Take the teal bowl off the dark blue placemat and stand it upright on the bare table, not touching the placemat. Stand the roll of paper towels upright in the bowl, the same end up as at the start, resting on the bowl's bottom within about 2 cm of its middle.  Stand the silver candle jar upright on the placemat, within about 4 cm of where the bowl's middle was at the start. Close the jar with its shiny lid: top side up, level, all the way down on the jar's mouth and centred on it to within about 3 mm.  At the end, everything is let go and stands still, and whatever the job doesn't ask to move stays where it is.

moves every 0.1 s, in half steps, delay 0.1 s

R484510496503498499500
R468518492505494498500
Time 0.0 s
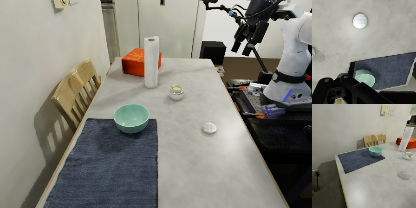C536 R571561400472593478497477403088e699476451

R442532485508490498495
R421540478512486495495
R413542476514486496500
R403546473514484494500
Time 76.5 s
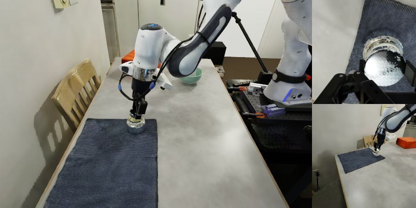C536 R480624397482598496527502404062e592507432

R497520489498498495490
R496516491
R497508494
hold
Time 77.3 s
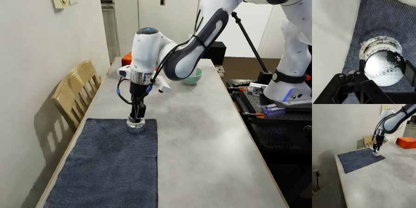C536 R479627395484599496528500404062e591510431

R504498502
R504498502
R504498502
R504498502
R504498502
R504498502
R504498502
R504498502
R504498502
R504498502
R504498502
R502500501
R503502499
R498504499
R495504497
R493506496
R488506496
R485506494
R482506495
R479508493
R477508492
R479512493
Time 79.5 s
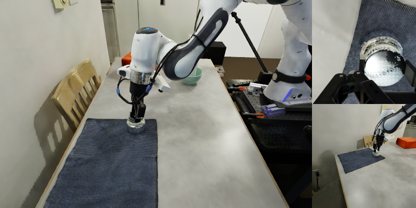C536 R479626395485599496528500404062e591510431

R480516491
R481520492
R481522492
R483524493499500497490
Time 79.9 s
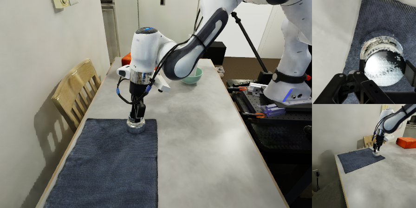C536 R479627395485599496528500404062e590511431

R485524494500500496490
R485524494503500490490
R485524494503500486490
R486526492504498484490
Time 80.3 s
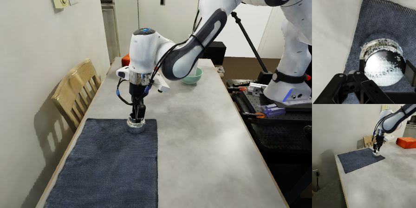C536 R480628396489599497528500404062e590512430

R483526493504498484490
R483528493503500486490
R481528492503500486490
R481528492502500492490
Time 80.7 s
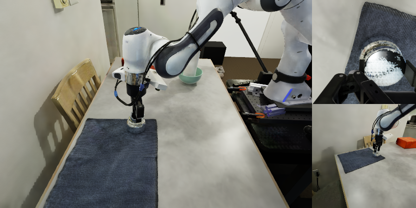C536 R481627396498600499528500404062e588516430

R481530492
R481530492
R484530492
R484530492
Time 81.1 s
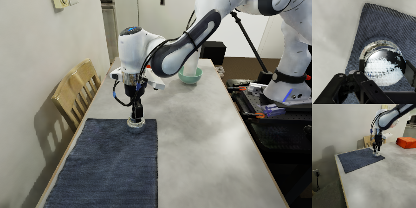C536 R480627396501600500528500404062e587519429

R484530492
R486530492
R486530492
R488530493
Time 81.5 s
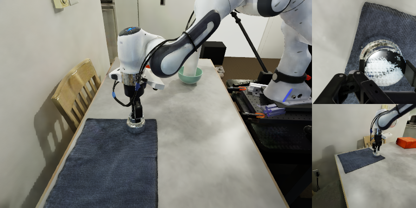C536 R480627395501600500528500404062e587519429

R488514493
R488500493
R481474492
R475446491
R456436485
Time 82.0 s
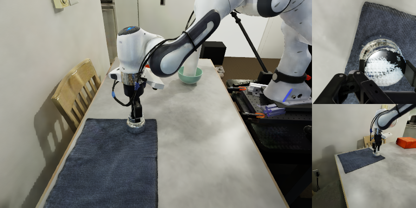C536 R479625395501600500528500404062e587520429

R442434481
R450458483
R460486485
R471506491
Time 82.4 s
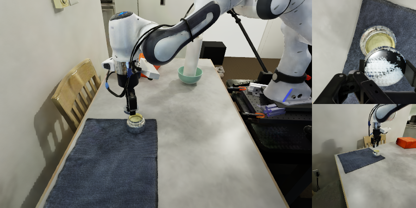C536 R475616394501600500528500404062e586522428

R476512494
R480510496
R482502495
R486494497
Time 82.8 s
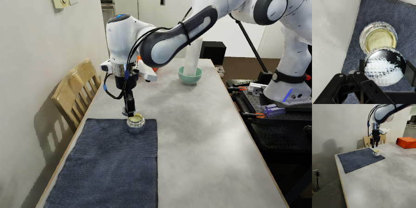C536 R473618393501600500528500404062e585526427

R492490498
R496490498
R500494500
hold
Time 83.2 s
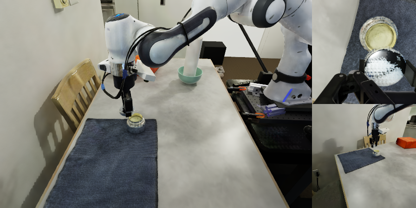C536 R472617393500600500528500404062e585528427

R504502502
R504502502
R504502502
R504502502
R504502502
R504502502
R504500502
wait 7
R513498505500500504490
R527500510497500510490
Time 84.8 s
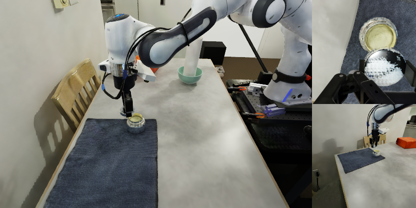C536 R472617393500600500528500404062e585525428

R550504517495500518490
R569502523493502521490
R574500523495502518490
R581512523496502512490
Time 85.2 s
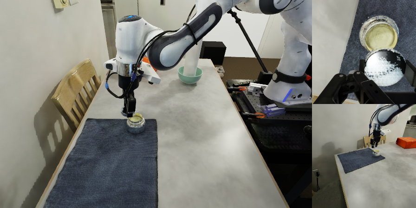C536 R475618394489599497529500404062e589515430

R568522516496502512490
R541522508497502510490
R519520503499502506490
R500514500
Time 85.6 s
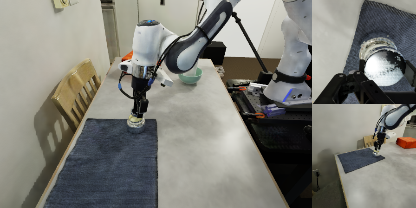C536 R482622396486599496529500404062e593506431

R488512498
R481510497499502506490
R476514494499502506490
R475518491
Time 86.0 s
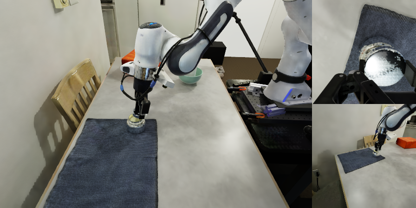C536 R484623396486599496529500404062e593506431

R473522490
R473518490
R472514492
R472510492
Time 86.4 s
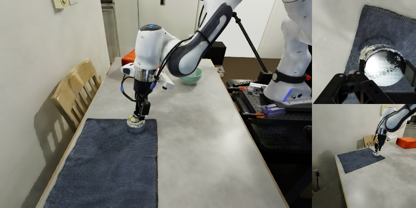C536 R484625396486599495529500404062e593506431

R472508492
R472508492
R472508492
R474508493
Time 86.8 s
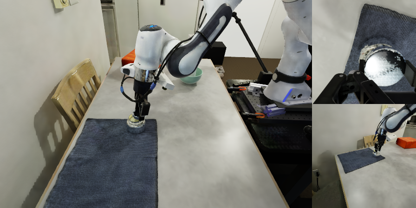C536 R483625396485599495529499404062e592507431

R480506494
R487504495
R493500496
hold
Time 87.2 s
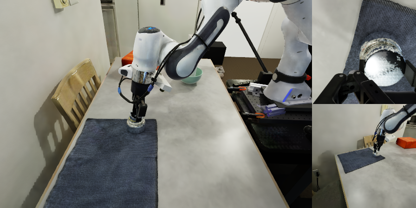C536 R480626395484599495528500404062e591509431

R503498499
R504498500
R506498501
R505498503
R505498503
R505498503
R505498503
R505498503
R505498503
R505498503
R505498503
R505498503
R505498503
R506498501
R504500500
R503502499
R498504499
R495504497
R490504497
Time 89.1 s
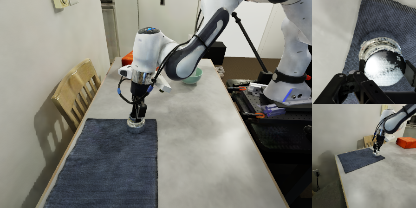C536 R480627395484599495528500404062e591510431

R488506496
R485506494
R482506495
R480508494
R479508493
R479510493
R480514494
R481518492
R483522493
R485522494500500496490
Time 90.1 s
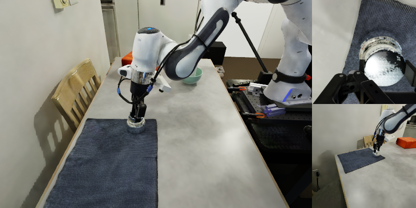C536 R480627395484599495528500404062e591510431

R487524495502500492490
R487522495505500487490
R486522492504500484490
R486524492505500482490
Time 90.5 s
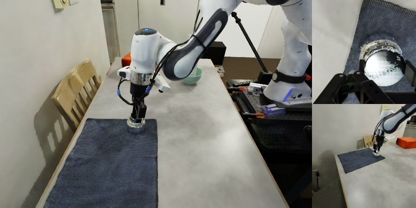C536 R481628396489599497528500404062e590512430

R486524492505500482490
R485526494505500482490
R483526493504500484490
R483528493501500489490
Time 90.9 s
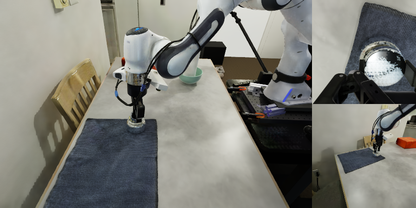C536 R481627396498600500528501404062e588516429

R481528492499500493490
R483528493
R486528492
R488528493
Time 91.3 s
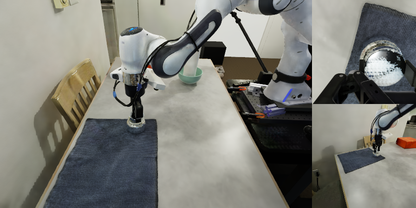C536 R480627396500600501528501404062e587518429

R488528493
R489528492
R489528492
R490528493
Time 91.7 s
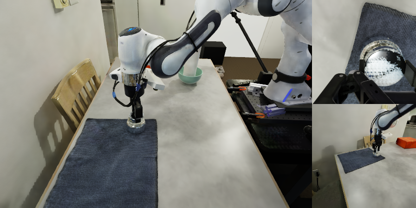C536 R480627396500600501528501404062e587519429

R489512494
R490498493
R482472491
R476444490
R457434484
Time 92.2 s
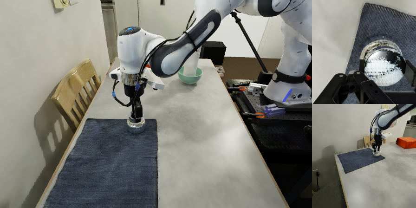C536 R480626396501600501528501404062e587519429

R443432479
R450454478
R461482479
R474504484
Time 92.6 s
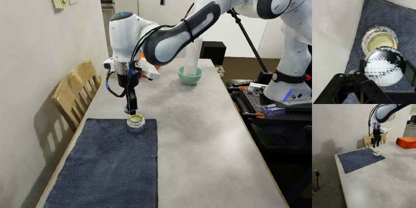C536 R475615394501600502527501404062e586522428

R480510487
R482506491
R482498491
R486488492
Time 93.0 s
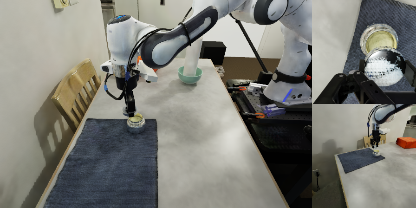C536 R474619393502600501527500404062e585526427

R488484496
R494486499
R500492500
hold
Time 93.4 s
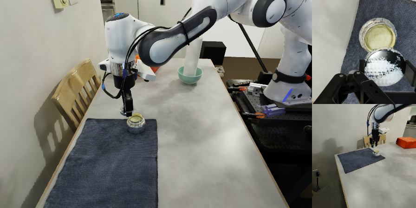C536 R472616393501600500528499404062e585527427

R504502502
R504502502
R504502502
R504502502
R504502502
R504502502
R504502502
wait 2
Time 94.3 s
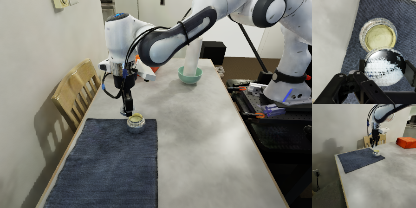C536 R472617393501600500528500404062e585527427

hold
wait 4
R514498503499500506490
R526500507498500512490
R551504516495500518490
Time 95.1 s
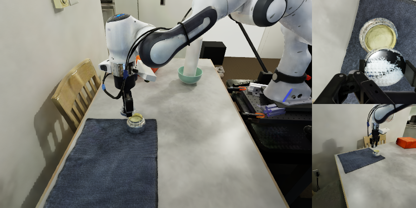C536 R472618393498600499528500404062e586523428

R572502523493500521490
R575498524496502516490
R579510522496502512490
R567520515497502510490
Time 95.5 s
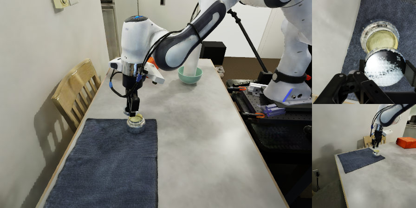C536 R476619395488599497529500404062e590512430

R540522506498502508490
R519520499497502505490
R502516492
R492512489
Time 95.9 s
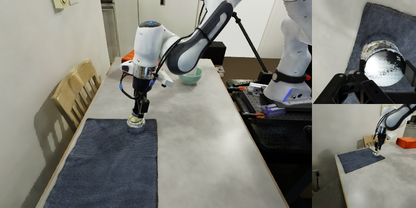C536 R483623397486599496529500404062e593506431

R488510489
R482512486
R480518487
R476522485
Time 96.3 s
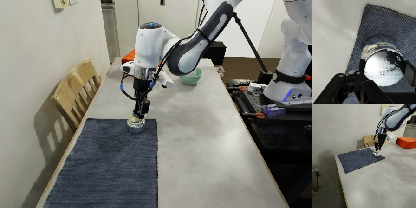C536 R483624397486599496529500404062e593506431

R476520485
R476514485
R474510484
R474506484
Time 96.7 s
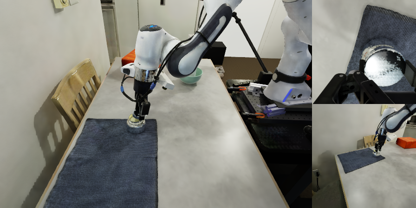C536 R483625397486599496529500404062e593506431

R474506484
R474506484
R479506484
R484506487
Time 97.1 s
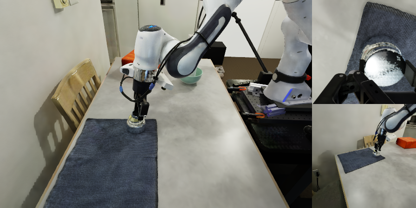C536 R482626397485599496528500404062e592507431

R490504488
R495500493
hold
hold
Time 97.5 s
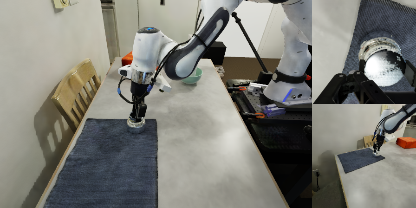C536 R480626395484599495528499404062e591509430

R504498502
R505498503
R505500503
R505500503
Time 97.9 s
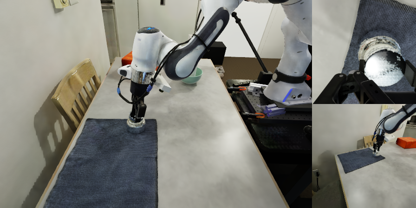C536 R480626395484599495528500404062e591510430

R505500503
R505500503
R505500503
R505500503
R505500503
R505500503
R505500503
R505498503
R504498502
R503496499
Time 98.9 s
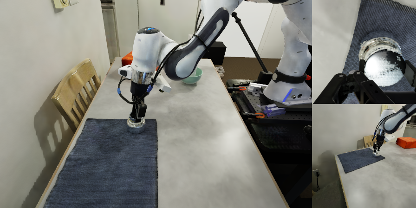C536 R480626395484599495528500404062e591510430

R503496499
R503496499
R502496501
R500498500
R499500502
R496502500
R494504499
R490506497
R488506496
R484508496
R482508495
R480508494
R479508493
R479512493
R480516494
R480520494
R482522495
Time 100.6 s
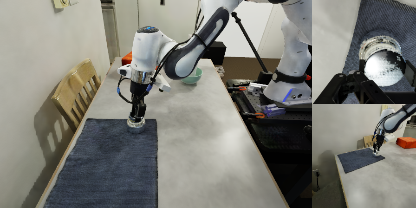C536 R480626395484599495528500404062e591510430

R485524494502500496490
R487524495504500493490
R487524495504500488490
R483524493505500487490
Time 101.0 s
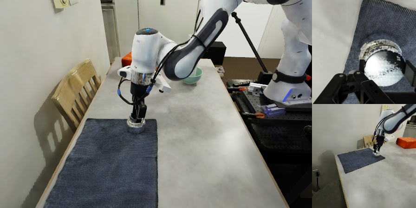C536 R480628395487599496528500404062e591511430

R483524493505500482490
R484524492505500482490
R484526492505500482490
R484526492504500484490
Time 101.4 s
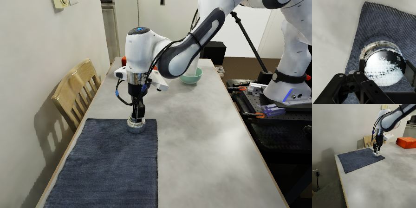C536 R481627396496600499527500404062e589515430

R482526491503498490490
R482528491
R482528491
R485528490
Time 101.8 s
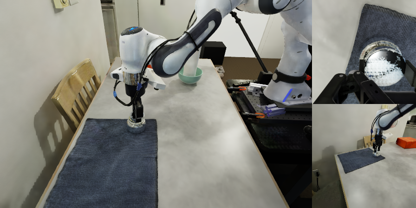C536 R481627396500600500527500404062e587518429

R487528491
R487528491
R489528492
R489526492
